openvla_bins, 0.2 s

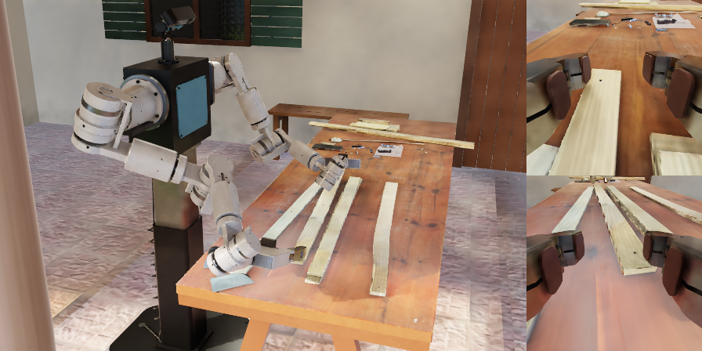R 77 234 1831, 44 3 90, 88 19 -43, 92. L 370 -50 2612, 16 0 99, 98 9 -16, 83. Camera 888, 0 -94 -34

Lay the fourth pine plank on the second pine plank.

128 128 128 128 128 128 233 128 128 128 128 128 128 214
